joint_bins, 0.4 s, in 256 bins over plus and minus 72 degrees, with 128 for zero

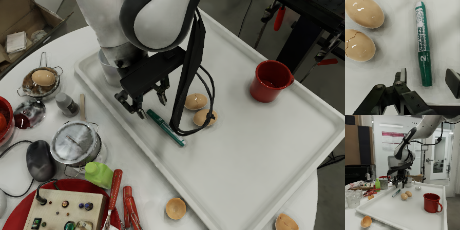R joints -9 64 -8 -76 34 129 56, 680 -108 47, -1 36 -93, 100 -4 -3, 58. Camera 841 148 596, -30 -34 -89, -74 67 0

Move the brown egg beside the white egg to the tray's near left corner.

168 112 108 93 126 151 185 248
